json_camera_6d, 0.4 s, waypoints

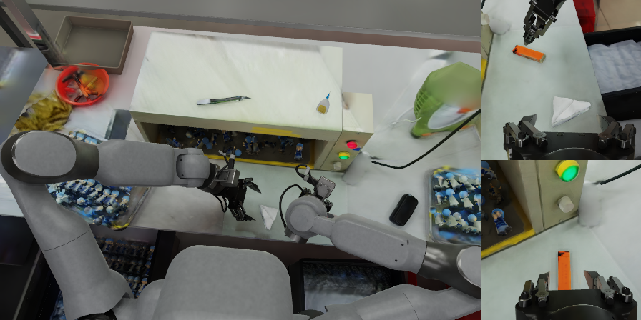R 242 115 1093, 30 -6 95, 84 49 -23, 50. L 51 142 1081, 60 42 68, -21 90 -37, 87. Camera 1124, 1 -39 -92
{"right": {"position": [0.242, 0.115, 1.093], "rotation": [0.450, -0.872, -0.191, 0.842, 0.486, -0.235], "gripper": 0.050}, "left": {"position": [0.051, 0.142, 1.081], "rotation": [0.775, -0.077, -0.627, -0.211, 0.904, -0.372], "gripper": 0.087}}

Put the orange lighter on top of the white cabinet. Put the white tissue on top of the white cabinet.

{"right": {"position": [0.238, 0.121, 1.103], "rotation": [0.496, -0.849, -0.183, 0.822, 0.527, -0.216], "gripper": 0.049}, "left": {"position": [0.059, 0.158, 1.091], "rotation": [0.775, -0.075, -0.628, -0.217, 0.901, -0.375], "gripper": 0.088}}
